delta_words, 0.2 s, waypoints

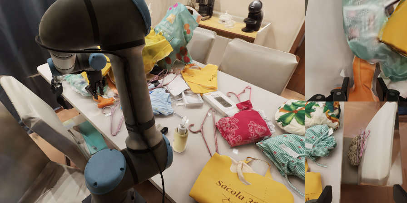R 592 288 101, 32 88 35, 72 2 -70, 88. L -291 662 845, 0 100 1, 48 0 87, 42. Camera 707, 0 64 77, 100 -1 0

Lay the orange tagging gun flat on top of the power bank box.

L right 1 down 4 near 1 tipaway 0 open 1
